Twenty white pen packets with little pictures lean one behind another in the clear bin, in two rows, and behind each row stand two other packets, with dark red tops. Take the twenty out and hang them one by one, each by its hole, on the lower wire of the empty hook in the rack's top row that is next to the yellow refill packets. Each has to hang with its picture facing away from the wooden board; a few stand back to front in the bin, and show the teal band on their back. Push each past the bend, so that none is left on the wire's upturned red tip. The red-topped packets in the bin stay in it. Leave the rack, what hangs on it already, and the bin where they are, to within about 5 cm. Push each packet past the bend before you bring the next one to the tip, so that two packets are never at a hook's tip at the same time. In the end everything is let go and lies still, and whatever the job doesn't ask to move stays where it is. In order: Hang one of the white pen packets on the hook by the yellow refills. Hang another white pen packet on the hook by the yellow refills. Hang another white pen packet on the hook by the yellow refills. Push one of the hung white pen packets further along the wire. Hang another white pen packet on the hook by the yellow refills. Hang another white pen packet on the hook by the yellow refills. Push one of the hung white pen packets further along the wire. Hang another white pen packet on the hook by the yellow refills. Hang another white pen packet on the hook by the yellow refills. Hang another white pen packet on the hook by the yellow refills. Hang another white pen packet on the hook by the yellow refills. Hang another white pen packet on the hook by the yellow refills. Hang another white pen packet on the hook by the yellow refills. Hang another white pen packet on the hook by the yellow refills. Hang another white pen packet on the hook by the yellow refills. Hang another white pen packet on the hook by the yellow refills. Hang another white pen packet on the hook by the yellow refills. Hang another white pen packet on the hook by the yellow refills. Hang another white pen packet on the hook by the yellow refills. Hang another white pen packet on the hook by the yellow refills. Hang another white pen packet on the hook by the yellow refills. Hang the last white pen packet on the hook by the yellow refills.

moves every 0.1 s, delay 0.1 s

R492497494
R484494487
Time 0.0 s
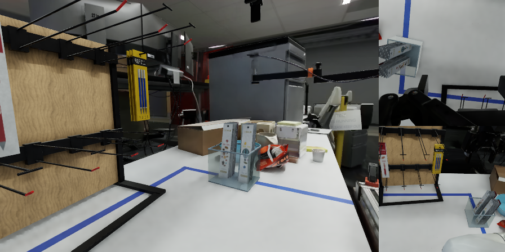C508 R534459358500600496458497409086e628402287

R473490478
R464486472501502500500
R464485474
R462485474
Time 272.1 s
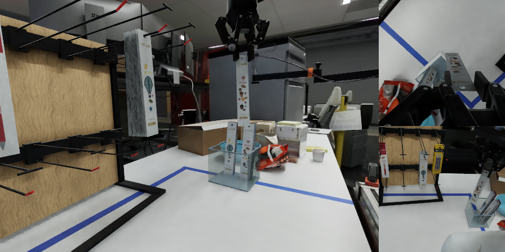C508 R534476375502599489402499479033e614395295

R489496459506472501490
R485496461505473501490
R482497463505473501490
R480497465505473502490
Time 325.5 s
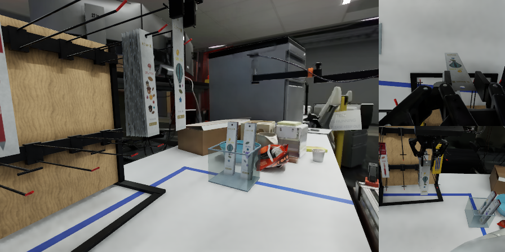C508 R498471329500600500454500411033e614394301

R503502499
R502502500
hold
hold
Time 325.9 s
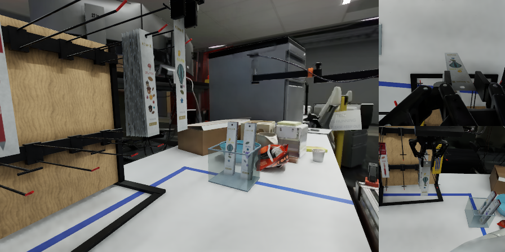C508 R498471329500600500454500411033e615394300

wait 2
R497500502
R494500504
R491500505
R488500506
R487500506
R485500507
R483499508
R483499508
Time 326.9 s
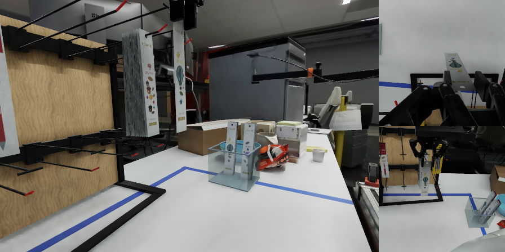C508 R497472330500600499453499412033e614394301

R483498508
R482499509
R484498508
R485499508
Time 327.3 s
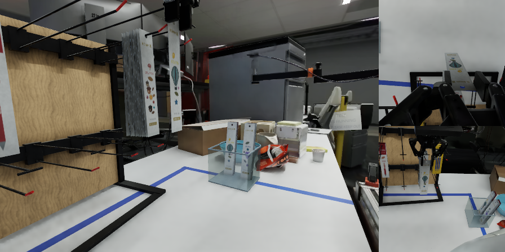C508 R496472330500600499453499412033e612393301

R488498507
R489498507
R490498506
R490498506
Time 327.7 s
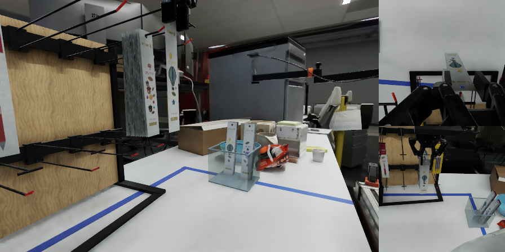C508 R494472331500600499453499412033e611393302

R491499506
R494500506
R496501505
R496499505
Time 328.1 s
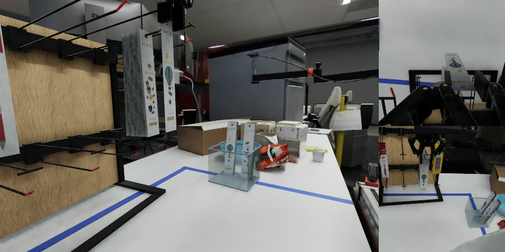C508 R493472331500600499454499411033e609393302

R496499505
R496498505
R501499502
R505499500
R508500499
R509500499
R511500497
R514500496
R517500495
R519501493
R520502492
R519502493
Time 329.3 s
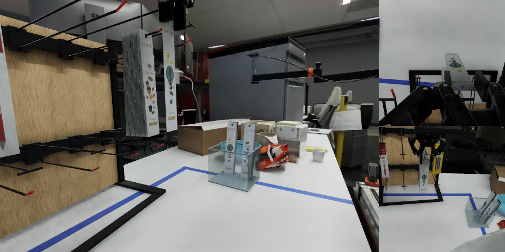C508 R494471331500600499454499411033e610393302

R517502493
R515502494
R514502494
R513502494
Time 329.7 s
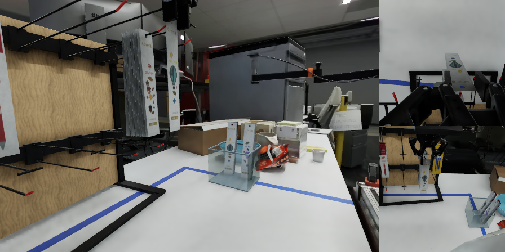C508 R495472330500600499454499411033e612394301

R512502495
R509500496
R506500498
R503499499
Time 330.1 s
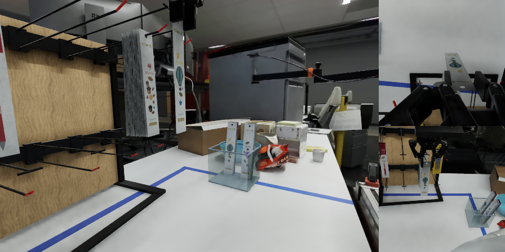C508 R498472329500600500454500411033e615394300

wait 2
R498500501
R498500501
R498500501
R498500501
R497500501
R497500501
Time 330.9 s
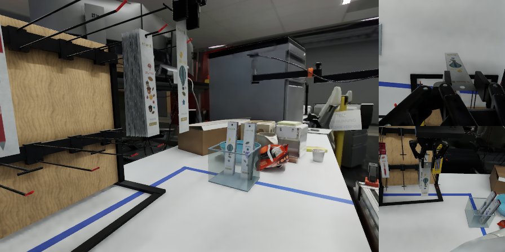C508 R499472329500600500454500411033e616394300

R497500501
R497499501
R497498501
R498498501
